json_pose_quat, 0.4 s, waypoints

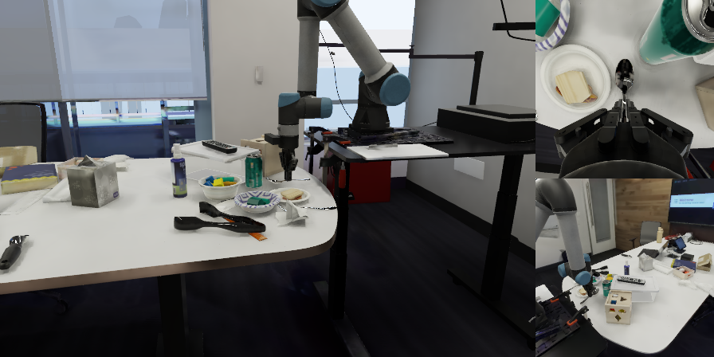R 378 132 52, 0 0 -100, 16 -99 0, 9. Camera 712 1554 478, -17 -94 -29, -98 18 -1
{"arm": {"position": [0.378, 0.132, 0.052], "rotation": [0.000, 0.997, 0.083, 0.000], "gripper": 0.009}}

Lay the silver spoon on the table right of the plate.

{"arm": {"position": [0.383, 0.139, 0.054], "rotation": [0.004, 1.000, 0.013, 0.003], "gripper": 0.000}}
